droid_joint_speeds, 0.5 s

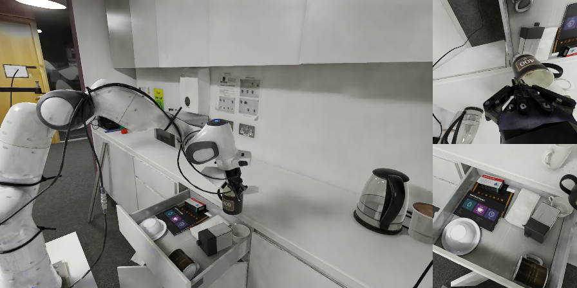R joints -11 22 -14 -102 16 142 -25, 667 -287 112, 32 -7 -95, 16 99 -2, 6. Camera 83 -775 578, 65 70 -30, 74 -67 2

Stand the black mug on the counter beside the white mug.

[-0.03, 0.35, 0.02, 0.54, 0.04, -0.19, 0.06, 1.00]
